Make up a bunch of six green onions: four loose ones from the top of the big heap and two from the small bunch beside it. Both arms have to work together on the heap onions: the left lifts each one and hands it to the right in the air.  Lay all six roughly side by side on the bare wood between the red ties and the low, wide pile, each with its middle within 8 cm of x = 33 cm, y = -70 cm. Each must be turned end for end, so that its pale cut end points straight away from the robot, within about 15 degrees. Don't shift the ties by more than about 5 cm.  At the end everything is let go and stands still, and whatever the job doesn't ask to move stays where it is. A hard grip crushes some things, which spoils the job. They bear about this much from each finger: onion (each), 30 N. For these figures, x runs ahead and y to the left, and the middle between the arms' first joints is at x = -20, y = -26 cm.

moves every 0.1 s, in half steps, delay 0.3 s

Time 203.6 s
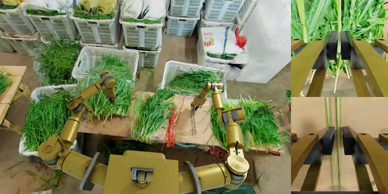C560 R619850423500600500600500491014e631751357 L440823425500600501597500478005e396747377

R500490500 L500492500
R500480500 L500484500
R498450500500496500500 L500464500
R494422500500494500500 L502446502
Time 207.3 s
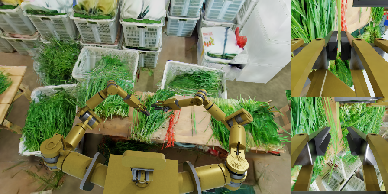C560 R522803405433570524434429525030e643756351 L515807391566571477567430476005e405764371

R488512503
R494504500500500500475
R498502500500500500475
R500500500500500500486
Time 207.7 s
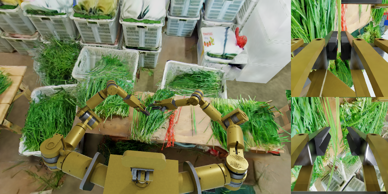C560 R519807407433570524434429525030e639758352 L515807391566571477567430476005e405764371

hold
hold
hold
R500500500500498500506 L500500500500500498514
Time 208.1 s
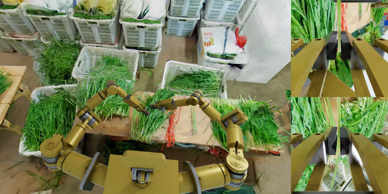C560 R519808407434571524434429525005e639758352 L515807391566571477567430476006e405764371

L500500500500500500514
R502500502 L496496502500500500510
R504500500 L492490505
R522500502500504498500 L473484510500500502500
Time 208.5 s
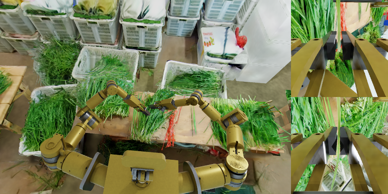C560 R519808407433571524434429524004e639758352 L515807390567571477567430476018e404764371

R539500507500508498500 L457476516
R571500514497528492500 L434474528503498508500
R600502518493546485500 L415478535505498516500
R612498519490562481500 L407486538508498523500
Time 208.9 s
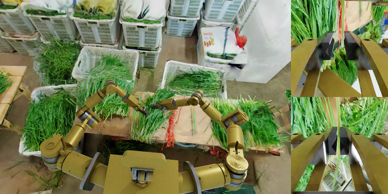C560 R522807407434571526434430527004e641757351 L510804391566572476567430476018e402761372

R620496520484578479500 L407494538510496527500
R616490520480580480500 L405496538510496529500
R610490519477582484500 L405498538510496529500
R608498519475584490500 L407496538512496529500
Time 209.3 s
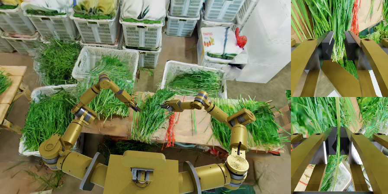C560 R548810411464583543450444565004e644750353 L490802398553582481578443474018e397754375

R608508517471584494500 L405498536511496531500
R616528515468586501500e467500509 L405498536511496531500
R615542513468588505500e478508504 L407498536510496529500
R613558511469588513500 L405498536510496529500
